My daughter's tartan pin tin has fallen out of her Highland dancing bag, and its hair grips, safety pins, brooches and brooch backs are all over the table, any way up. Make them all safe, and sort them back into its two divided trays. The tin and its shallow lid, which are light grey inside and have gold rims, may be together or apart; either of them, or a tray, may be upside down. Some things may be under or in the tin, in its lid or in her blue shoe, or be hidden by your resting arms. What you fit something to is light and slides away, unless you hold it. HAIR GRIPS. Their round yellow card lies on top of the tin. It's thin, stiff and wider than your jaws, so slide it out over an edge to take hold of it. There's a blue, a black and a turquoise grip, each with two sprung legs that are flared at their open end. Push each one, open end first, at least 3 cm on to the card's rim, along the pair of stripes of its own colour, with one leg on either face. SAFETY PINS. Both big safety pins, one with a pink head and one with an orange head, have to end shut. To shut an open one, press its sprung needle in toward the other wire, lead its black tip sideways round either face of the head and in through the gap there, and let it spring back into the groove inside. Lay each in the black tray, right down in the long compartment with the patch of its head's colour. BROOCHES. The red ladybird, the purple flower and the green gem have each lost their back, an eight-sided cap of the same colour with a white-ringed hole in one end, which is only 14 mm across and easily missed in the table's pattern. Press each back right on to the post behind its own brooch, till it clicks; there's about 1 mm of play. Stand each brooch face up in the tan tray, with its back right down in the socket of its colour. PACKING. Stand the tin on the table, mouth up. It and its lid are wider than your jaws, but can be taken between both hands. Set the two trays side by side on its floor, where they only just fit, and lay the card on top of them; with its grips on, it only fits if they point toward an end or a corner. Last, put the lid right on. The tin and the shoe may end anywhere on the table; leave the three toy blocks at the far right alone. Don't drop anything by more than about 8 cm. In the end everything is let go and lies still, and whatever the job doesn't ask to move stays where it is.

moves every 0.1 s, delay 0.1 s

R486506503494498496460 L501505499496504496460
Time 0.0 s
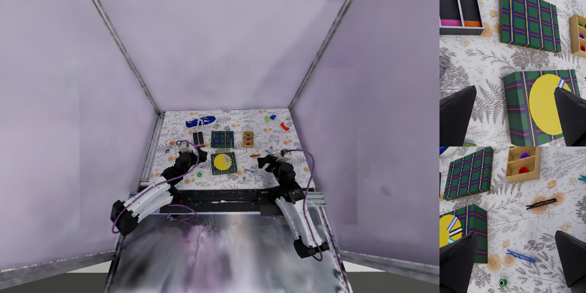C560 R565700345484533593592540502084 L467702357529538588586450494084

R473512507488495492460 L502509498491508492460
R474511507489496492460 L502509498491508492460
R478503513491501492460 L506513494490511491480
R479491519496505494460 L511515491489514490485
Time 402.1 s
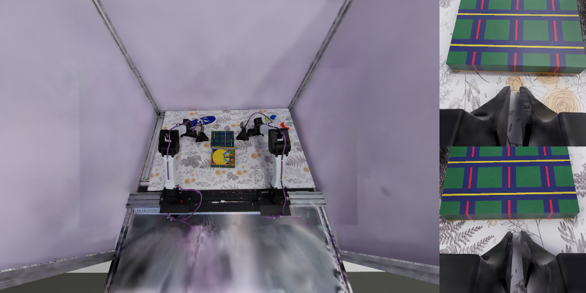C560 R529737406406533504503495600010 L476737406595532500500498400010

R498500496 L500498500
L500498500
L500498500
R501499502
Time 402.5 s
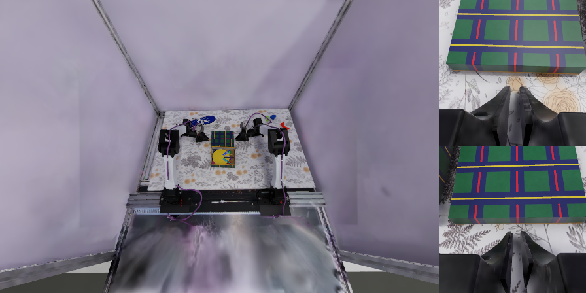C560 R528737404405531502501498600010 L476737406595532500500498400010

R501500502
R501500502
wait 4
R498502501 L505498499
R495502501 L508498499
R495502501 L508498499
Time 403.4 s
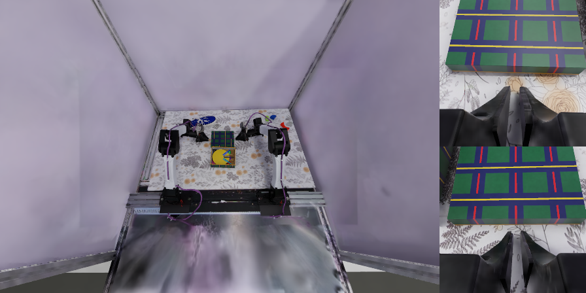C560 R528736404405531502501498600010 L476737405595532499500498400010

R492503501 L508498500500500499500
R491503500500502499500 L507498501
R493504499 L505498501
R496505498 L506498501
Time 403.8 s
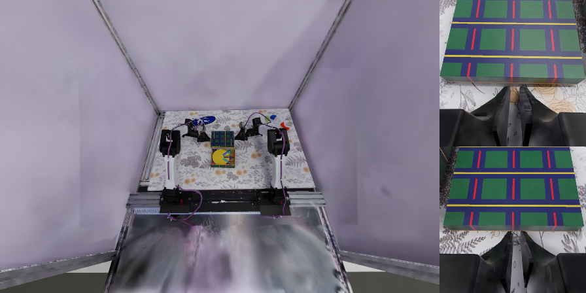C560 R525736405405530502501495600010 L479737405595532498499497400010

R499503498498502498500 L507498501501500499500
R500502499 L505498501
R501502498 L503498501
R501502498 L502498501
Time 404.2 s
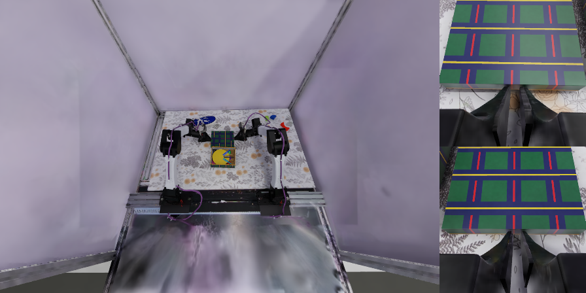C560 R525737405405530502501496600010 L481737405595532498499497400010

R501502498 L502498501
L502498501
L502498501
L502498501
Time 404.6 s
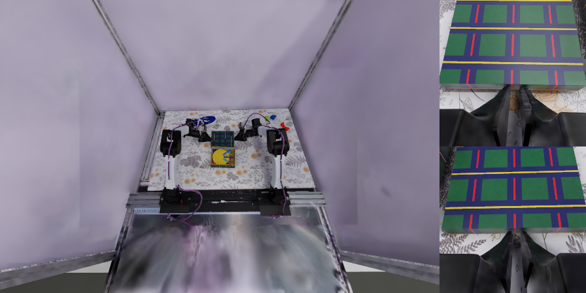C560 R525738405405531503502497600010 L481737405595532498499497400010

L501498501
L501498501
L501498500
L501498500
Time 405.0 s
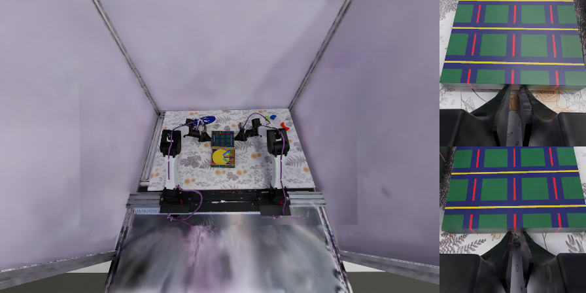C560 R525738405405532503502497600010 L481737405595532498499498400010

L501498499
L501498499
L501498499
L501498499
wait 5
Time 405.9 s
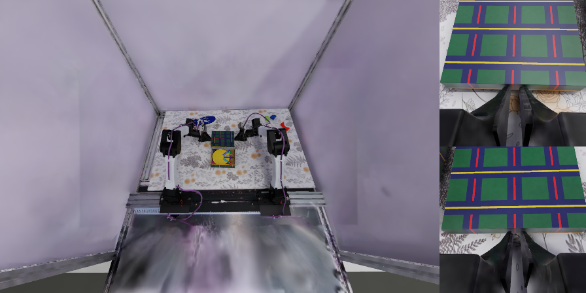C560 R525738405406533504503497600010 L481737406595531499499499400010

hold
R496498499500499502500 L504498498
R494496497501498503500 L507496496499502498500
R491495496501497504500 L509495496500502497500
R489493495501496505500 L511495497501503497500
R489493496501496504500 L510495497501503497500
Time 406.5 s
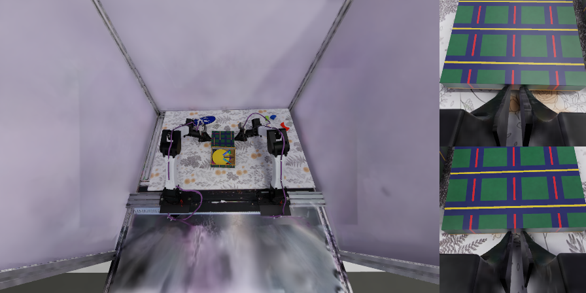C560 R525738405406533504503497600010 L481737405595531498499498400010

R489493496501496504500 L510495497501503497500
R489493496501496504500 L510495497501503497500
R489493496501496504500 L510495497501503497500
R489480496501496504500 L510482497501503497500
R490467495501496504500 L510469497501503497500
R490455496501496504500 L510456497501503497500
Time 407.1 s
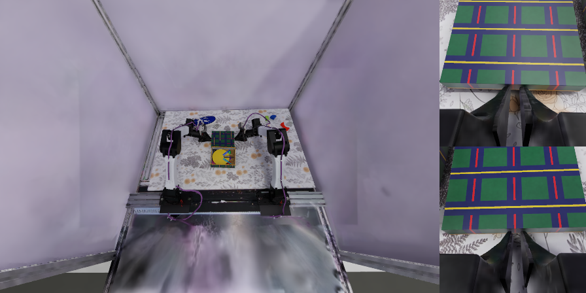C560 R525737404406533503503499600010 L481736405595532498499497400010

R490443499504496505500 L509447499502503497500
R489437502506497505500 L509445500502503496500
R489436501506497505500 L508448498501503497500
R489440495504496505500 L508456491499503497500
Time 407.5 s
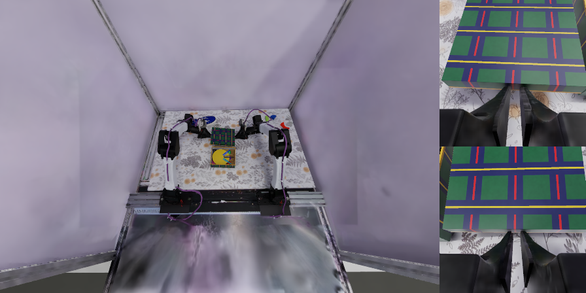C560 R525725403406533503503500600010 L482720405595531499499500400010

R489443491503497504500 L507461485498503497500
R489453477502497504500 L506471471497503496500
R489461465502497503500 L506478461496504495500
R490473466501497503500 L506488463496504495500
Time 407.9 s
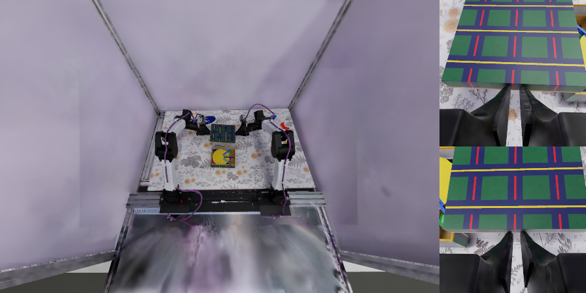C560 R525714400406533503503499600010 L481711402595531499499500400010

R490481464500498502500 L506492462496504494500
R491488464500499501500 L506495461496504493500
R492494468 L507496465496504493500
R493491469501500500500 L507492465499504492500
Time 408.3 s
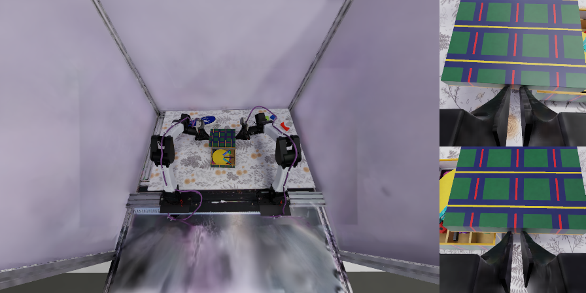C560 R524709387406534501502503600010 L480710389595532497498494400010

R493490471 L507490465500504491500
R494495475502500500500 L508493468499504491500
R494497473502501500500 L507494467499504491500
R494498476503501500500 L507495470499504490500
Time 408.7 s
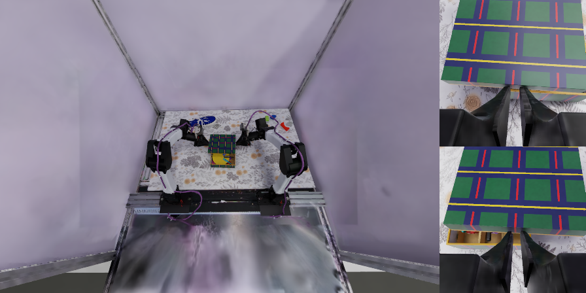C560 R524707375406535500502504600010 L480710378595531495497492400010

R495502475501501500500 L507497469498504490500
R495503482 L507500475499503490500
R495506492503501501500 L507501482500503490500
R496510495503501500500 L507503486500503491500
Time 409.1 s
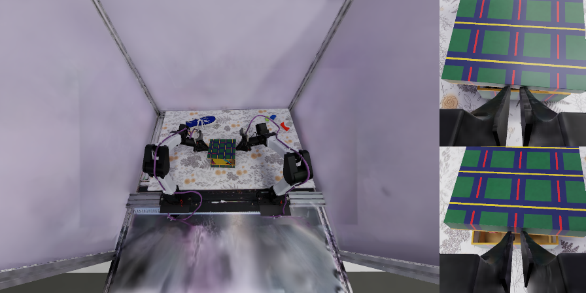C560 R523707364407537500503506600010 L480712368596529494496491401010

R496509499503501500500 L507501491500503491500
R496507504504501501500 L508500496501503491500
R496506508505500502500 L508499499501503491500
R496507509505500502500 L508500501501503492500
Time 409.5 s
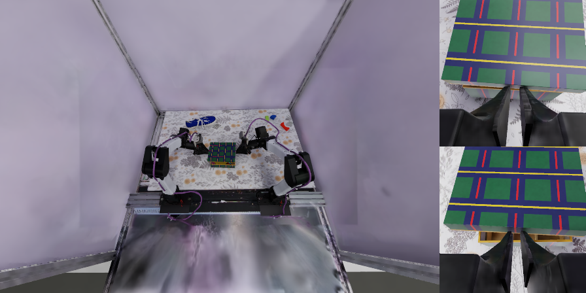C560 R523711362408538501504508600010 L480715366596528494496490401010

R496508509505500502500 L507501501501503492500
R495510509504500502500 L507504500500503492500
R495511508504499502500 L507507499499503492500
R495509509503499502500 L507505499498503492500
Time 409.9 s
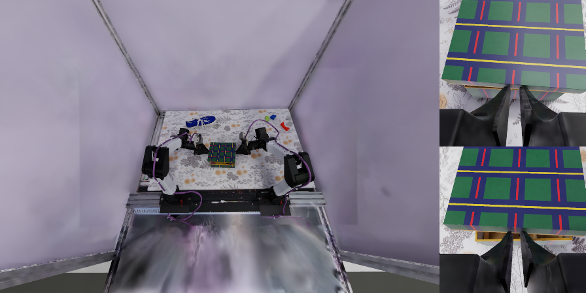C560 R524712362408538502504506600010 L480716366596528494496492400010

R495507508503499502500 L507504499498503492500
R495507508503499502500 L507502499498503492500
R495506507503499502500 L507502499498503492500
R495505507503499502500 L507501498497503493500
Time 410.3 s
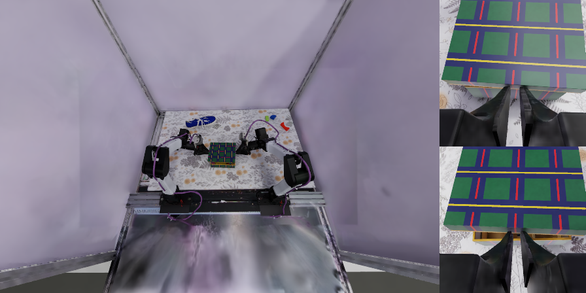C560 R524713362408538502504505600010 L480717366596528495496493400010

R495505507502499502500 L507501498497503493500
R495503506502499503500 L507500498497503493500
R495501506502499503500 L507497498498503493500
R495500505503499503500 L507497497498503492500
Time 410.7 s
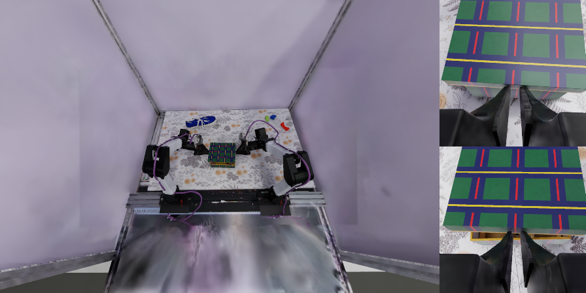C560 R524714363408539502505505600010 L480718367596528494496493400010

R495500505503499503500 L507497497498503493500
R495500505502499503500 L507497497498503493500
R495500505502499503500 L507496497498503493500
R495499505502498503500 L507496497498503493500
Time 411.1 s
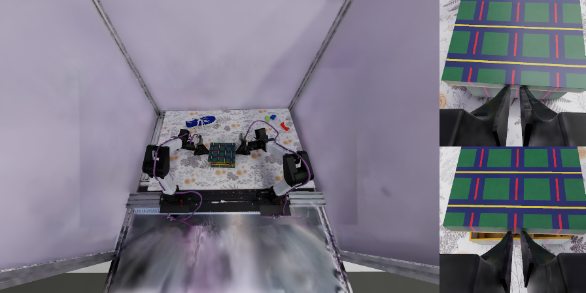C560 R524715363408539503505505600010 L480718367596528494496493400010

R495499505502498503500 L507496497498503493500
R495499504502498503500 L507496497498503493500
R495499504502498503500 L507496497498503493500
R495499504502498503500 L507496497498503493500
R495499504502498503500 L507496497498503493500
R495502505502498502500 L506500498497502492500
R495505506502498502500 L505505499497502492500
R495505506502498502500 L505504499497502492500
R494506506502498502500 L505505500497502492500
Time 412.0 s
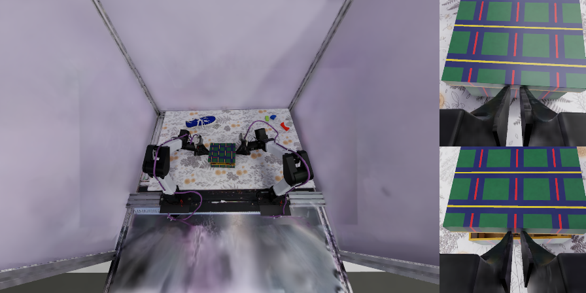C560 R524716363408539502505507600010 L480720366596528494496492400010

R494506506503498502500 L505504500498502491500
R494506507503497502500 L505503500498502491500
R494508506503497502500 L504504500498502491500
R494508506502497502500 L504503501498501491500
